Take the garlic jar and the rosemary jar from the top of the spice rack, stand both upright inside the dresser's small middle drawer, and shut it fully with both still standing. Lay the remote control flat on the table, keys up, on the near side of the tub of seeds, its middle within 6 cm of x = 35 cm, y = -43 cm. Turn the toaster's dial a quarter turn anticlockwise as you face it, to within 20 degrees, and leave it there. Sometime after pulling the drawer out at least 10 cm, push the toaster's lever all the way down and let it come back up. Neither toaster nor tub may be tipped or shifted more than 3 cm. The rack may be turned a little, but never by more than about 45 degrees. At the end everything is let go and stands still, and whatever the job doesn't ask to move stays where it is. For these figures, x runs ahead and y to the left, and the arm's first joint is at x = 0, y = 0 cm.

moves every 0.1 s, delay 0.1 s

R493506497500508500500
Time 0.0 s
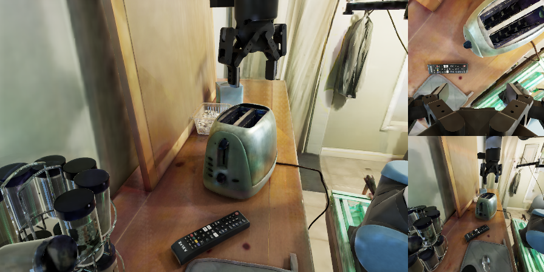C526 R522536377502600498585500552085

R486512493500516500500
R476521488500528500495
R468529484500537500495
R463535481500543500491
R460538478501547499491
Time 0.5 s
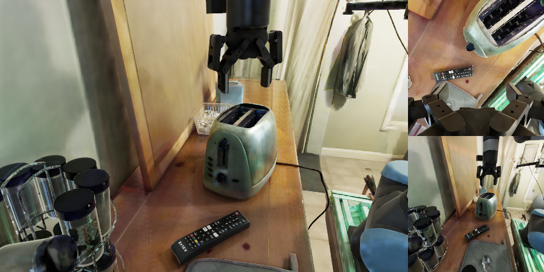C526 R516541374501600498595500530082

R461542476501549499491
R463545473501550499493
R468549471500550499493
R473552469500551500494
R479556466500551500494
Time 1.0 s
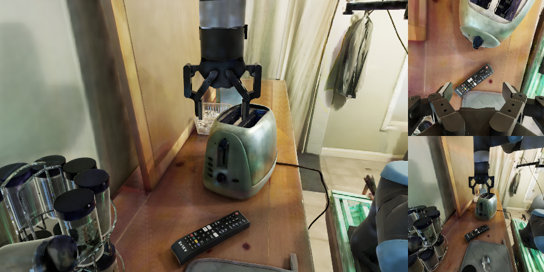C526 R504553367500600499598500479073

R483559463500551500495
R489563460501551499494
R493565458501551499495
R496562461501546499494
R499557464500542499495
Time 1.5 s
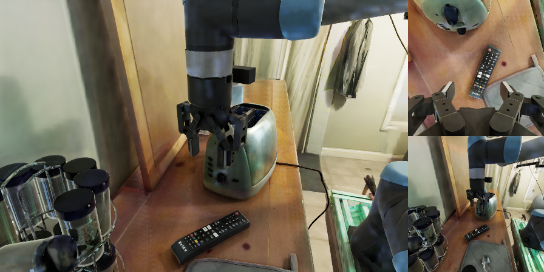C526 R500571356499600500573500432066

R500542473500530499500
R501528482500519499500
R502517489500511499500
R502510494500505500500
R502506497
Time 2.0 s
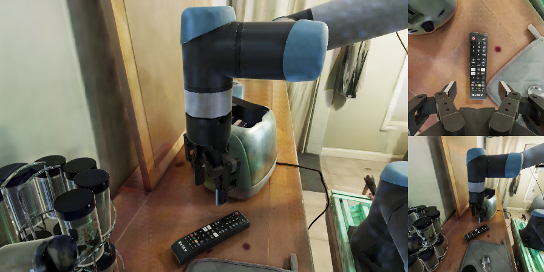C526 R499580350500600500554500416063

R502504498
R502503499
hold
hold
hold
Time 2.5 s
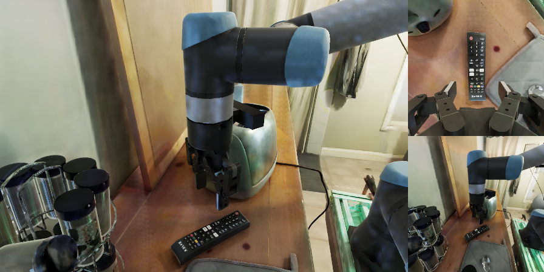C526 R500582349500600500553500415063

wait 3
R499513501
R499527501
R499548502
R499565503
R500569503
R500568502
